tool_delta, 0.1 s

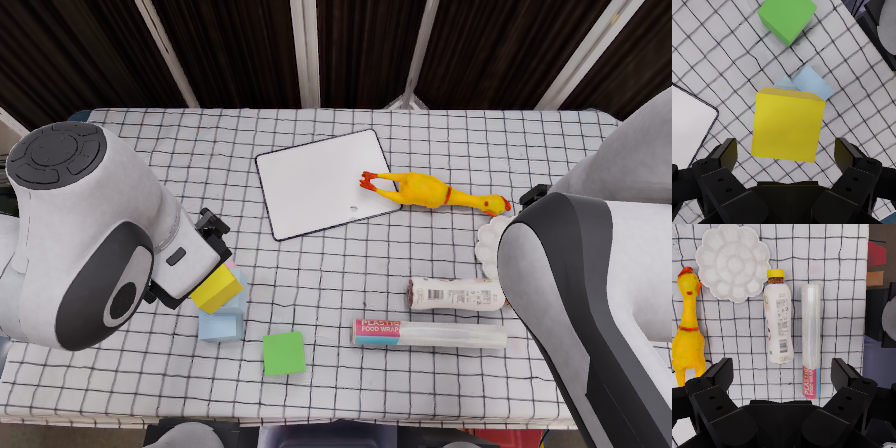R 260 525 155, 0 100 -1, -8 -1 -100, 85. L -206 587 160, 0 100 0, -67 0 -74, 85. Camera 833, 1 93 37, 100 -1 0

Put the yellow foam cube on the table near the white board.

L503501506500500507500
